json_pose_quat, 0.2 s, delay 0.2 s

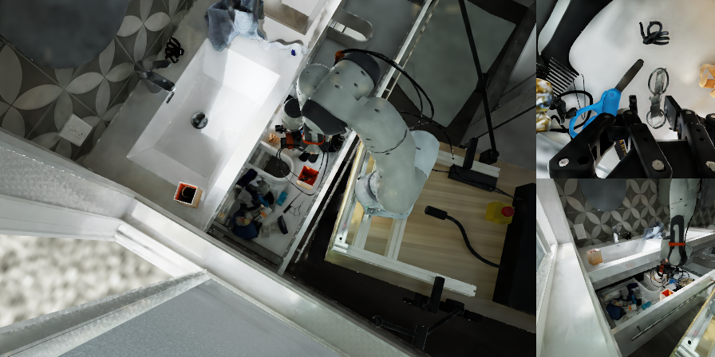R 379 -172 -233, 2 -11 -99, 89 45 -4, 36. Camera 303 345 1194, 7 -20 -98, -94 -33 0
{"arm": {"position": [0.379, -0.172, -0.233], "rotation": [0.037, 0.523, 0.850, -0.044], "gripper": 0.036}}

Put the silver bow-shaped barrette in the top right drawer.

{"arm": {"position": [0.387, -0.173, -0.244], "rotation": [0.045, 0.528, 0.847, -0.039]}}
